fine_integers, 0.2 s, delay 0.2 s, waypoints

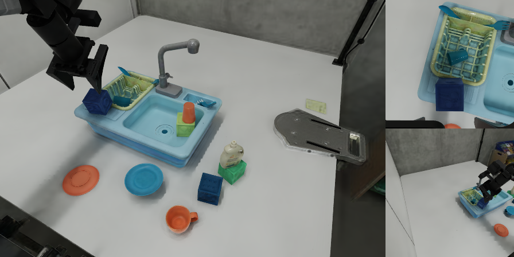R 520 95 202, 38 9 -92, 25 -97 0, 74. Camera 199 -372 566, 63 29 -72, 44 -90 1
51976,9465,20197,-30100,-3810,-6171,7400

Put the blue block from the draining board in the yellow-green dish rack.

54440,10029,14454,-30163,-3854,-5882,7400
